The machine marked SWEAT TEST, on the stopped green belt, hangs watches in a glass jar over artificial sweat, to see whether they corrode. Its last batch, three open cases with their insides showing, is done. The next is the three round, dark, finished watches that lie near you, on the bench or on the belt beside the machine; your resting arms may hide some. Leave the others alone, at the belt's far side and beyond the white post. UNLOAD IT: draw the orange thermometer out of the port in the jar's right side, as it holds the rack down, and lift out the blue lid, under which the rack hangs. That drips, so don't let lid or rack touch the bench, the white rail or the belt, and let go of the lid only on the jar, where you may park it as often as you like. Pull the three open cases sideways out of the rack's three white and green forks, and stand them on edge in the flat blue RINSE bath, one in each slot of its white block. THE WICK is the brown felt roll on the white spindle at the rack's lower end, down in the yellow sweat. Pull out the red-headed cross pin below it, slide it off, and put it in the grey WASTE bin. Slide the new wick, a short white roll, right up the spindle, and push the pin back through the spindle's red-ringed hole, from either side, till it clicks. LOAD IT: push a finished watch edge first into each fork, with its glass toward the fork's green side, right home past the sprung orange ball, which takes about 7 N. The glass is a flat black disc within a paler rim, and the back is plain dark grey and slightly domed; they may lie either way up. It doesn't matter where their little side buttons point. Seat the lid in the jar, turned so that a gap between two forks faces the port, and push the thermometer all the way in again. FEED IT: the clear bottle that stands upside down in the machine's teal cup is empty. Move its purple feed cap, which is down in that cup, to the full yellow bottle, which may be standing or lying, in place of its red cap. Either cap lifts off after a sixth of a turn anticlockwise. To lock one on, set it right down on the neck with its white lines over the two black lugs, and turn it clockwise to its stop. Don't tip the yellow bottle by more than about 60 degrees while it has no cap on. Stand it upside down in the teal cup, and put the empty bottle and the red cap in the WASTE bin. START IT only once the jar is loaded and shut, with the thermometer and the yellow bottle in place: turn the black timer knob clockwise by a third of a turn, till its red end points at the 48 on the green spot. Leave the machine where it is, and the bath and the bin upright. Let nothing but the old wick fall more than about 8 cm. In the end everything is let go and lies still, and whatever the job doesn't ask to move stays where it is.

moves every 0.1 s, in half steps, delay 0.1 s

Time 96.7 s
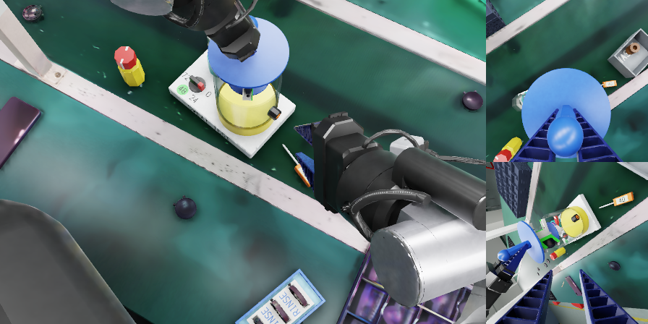C571 R519650306472572564510568428039e553614200 L503655348541589520547498412022e413600340

L503498511
R497496500 L501498513
R496498499 L503498511
R496498499e496508501 L503498511
L501500507
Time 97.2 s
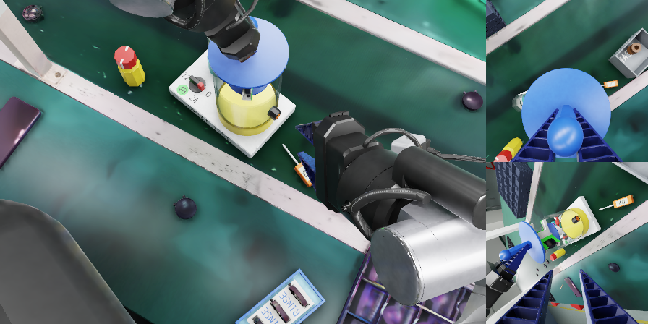C571 R520650306473572564511568428039e553614200 L503656349541589520547499412022e413601340

R497498500 L500500506
hold
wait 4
L500508500
L499516499
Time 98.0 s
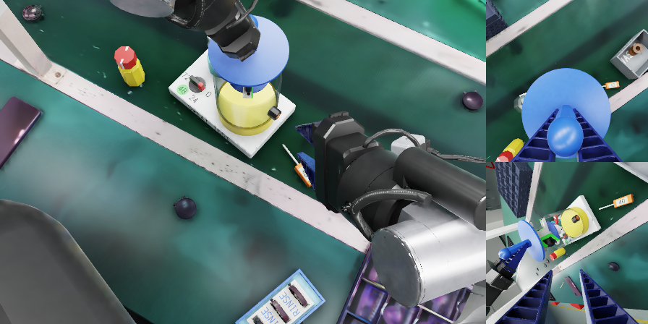C571 R519650306472572564511568428039e552615200 L503656350541589521547499412022e413601340

L497538497500500503490
L499554496
L499564496
L500564497
